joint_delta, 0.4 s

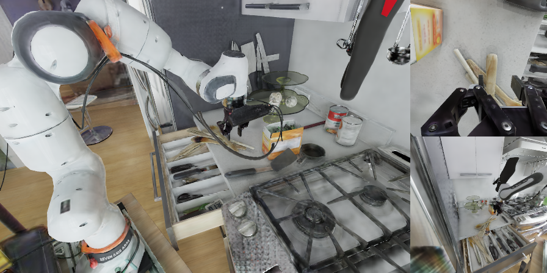R joints -18 0 16 -129 11 135 -81, 551 0 104, 10 13 -99, -94 33 -6, 47. Camera 44 -478 590, 49 66 -57, 75 -65 -10

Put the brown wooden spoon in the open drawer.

R502559503545508478471499
